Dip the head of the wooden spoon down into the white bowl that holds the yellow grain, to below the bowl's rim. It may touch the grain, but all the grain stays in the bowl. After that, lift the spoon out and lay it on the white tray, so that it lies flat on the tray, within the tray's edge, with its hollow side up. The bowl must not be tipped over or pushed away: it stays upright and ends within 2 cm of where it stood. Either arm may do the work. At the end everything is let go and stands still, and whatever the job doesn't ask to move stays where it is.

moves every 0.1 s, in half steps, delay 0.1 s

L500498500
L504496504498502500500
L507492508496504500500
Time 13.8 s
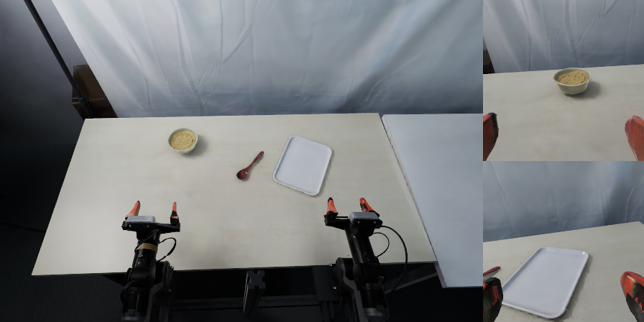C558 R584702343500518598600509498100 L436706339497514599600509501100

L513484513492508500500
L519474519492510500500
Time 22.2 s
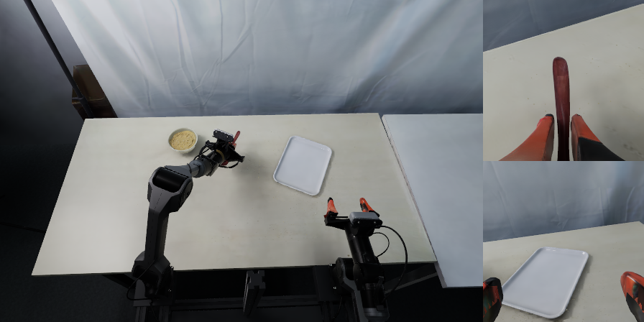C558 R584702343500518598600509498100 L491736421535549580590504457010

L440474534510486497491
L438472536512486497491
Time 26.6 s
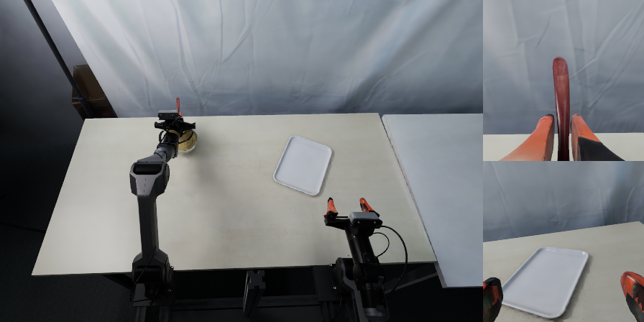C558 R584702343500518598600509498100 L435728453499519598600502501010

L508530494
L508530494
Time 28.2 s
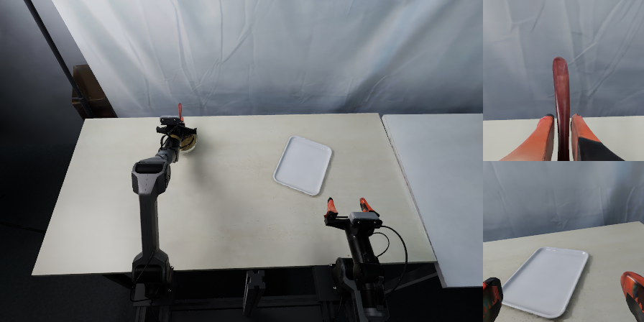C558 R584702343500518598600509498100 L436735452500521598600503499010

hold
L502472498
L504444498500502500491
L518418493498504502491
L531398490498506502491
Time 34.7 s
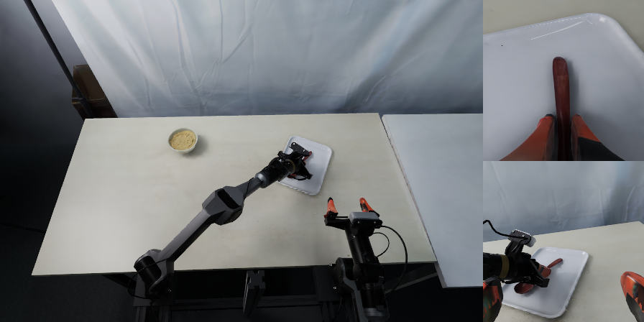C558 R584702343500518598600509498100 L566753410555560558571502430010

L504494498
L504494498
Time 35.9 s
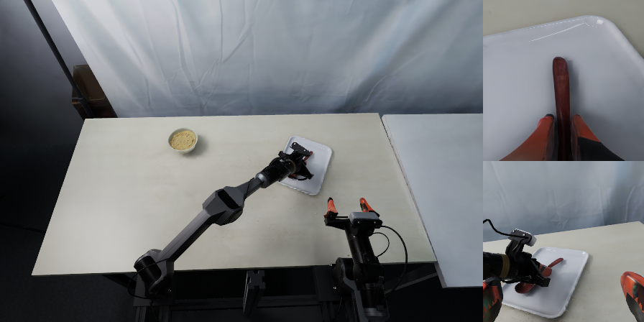C558 R584702343500518598600509498100 L567752410556560558571502430012

L500500498500502500515
hold
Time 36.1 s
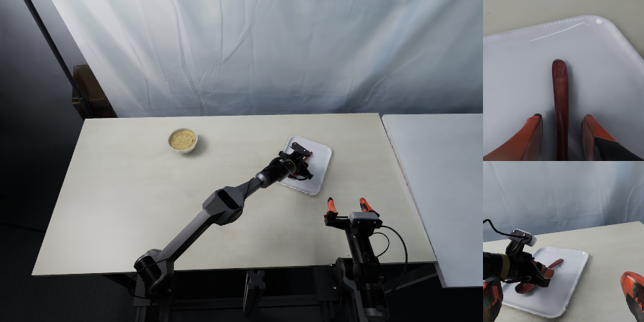C558 R584702343500518598600509498100 L567752410556560558571502429030

hold
hold
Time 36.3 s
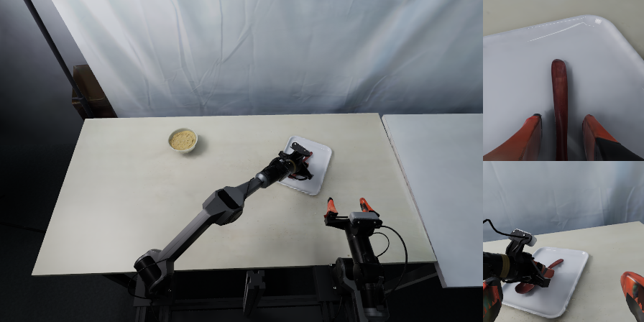C558 R584702343500518598600509498100 L567752410556560557571502429030

hold
L489476489
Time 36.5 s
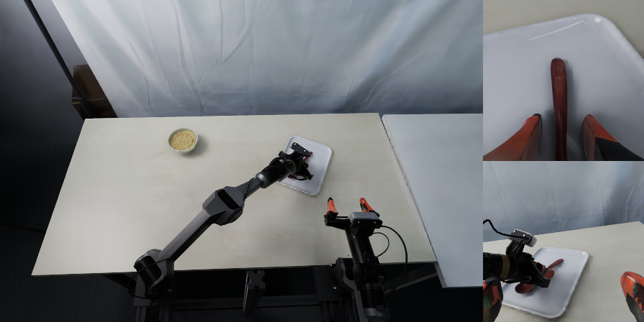C558 R584702343500518598600509498100 L567753410556560557571502429030

L479450479
L464426466500500498515
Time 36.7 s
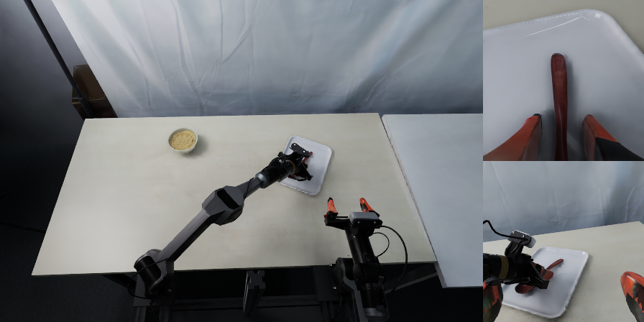C558 R584702343500518598600509498100 L565752408555562556571502429030

L459406457502500496515
L447396447504498496523
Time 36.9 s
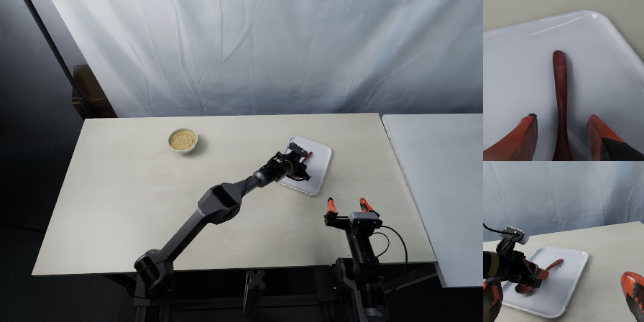C558 R584702343500518598600509498100 L561745404555562556570501429044

L442396440502498496517
L458428459504500496508
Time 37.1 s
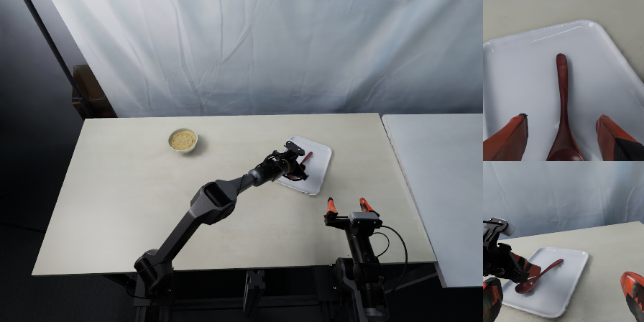C558 R584702343500518598600509498100 L557739401555562557571501430056

L483460479
L498486494
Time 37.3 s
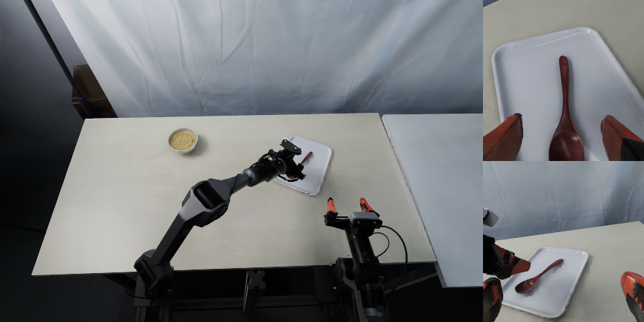C558 R584702343500518598600509498100 L554732398555560557571501430060

hold
L502498498
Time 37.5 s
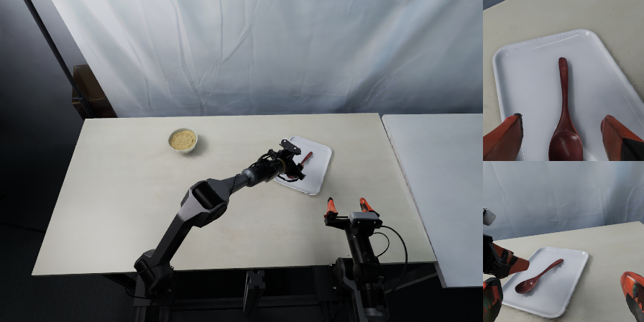C558 R584702343500518598600509498100 L553732398556560557571501430060

L502496498
L502496498
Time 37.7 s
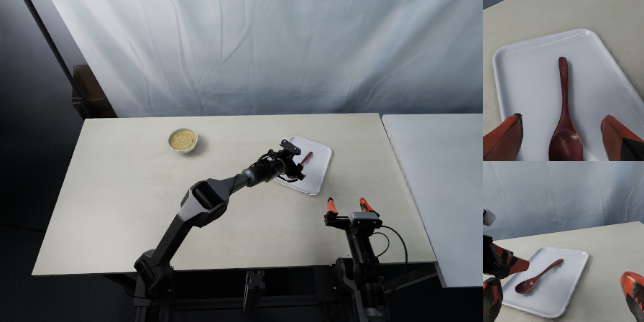C558 R584702343500518598600509498100 L553732398556560557571501430060

L502496498
L500496500
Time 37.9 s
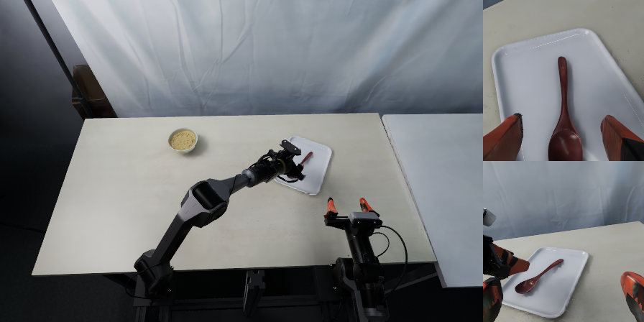C558 R584702343500518598600509498100 L554732397556560557571501430060

L500496500
hold
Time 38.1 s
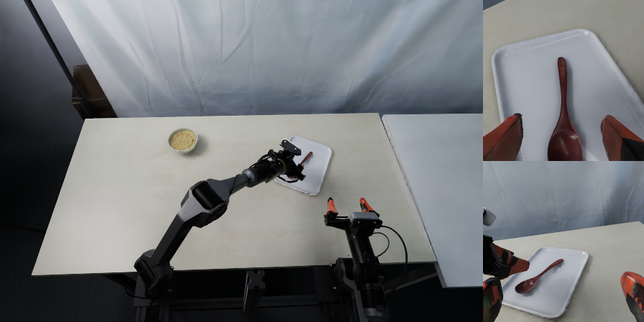C558 R584702343500518598600509498100 L554732397556560557571501429060

hold
hold
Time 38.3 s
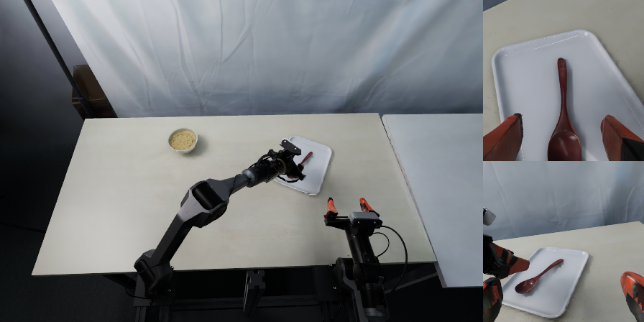C558 R584702343500518598600509498100 L554731397556560558571501429060

hold
hold
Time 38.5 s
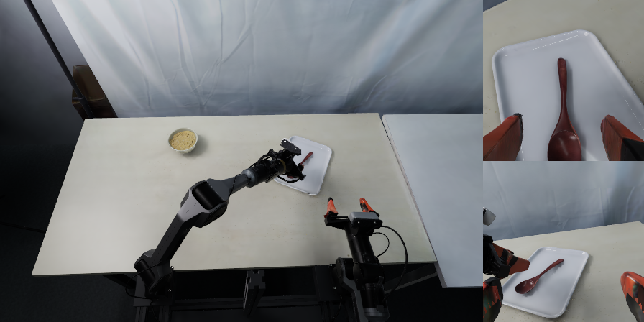C558 R584702343500518598600509498100 L554731397556560558571501429060

hold
hold
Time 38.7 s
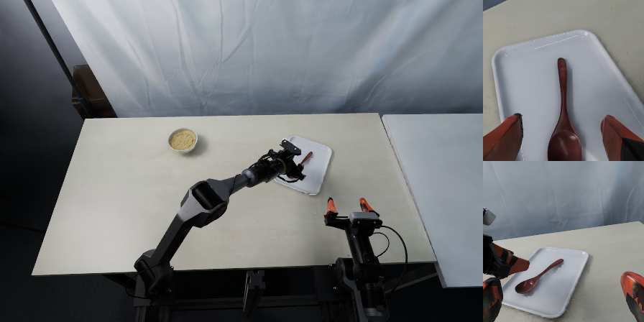C558 R584702343500518598600509498100 L554731397556560557571501429060

hold
hold
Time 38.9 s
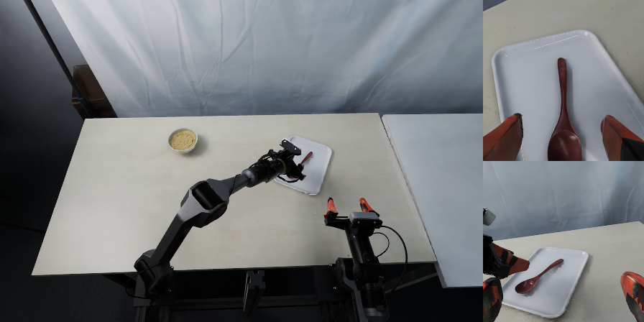C558 R584702343500518598600509498100 L554731397556560557571501429060

hold
hold
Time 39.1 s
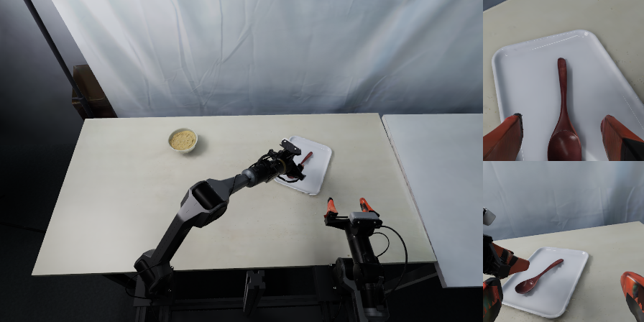C558 R584702343500518598600509498100 L554731397556560558571501429060

hold
hold
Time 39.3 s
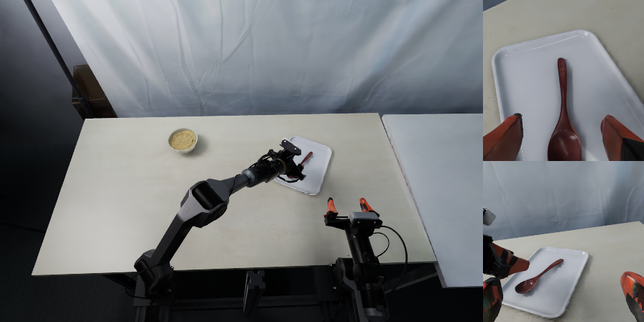C558 R584702343500518598600509498100 L554731397556560558571501429060

done
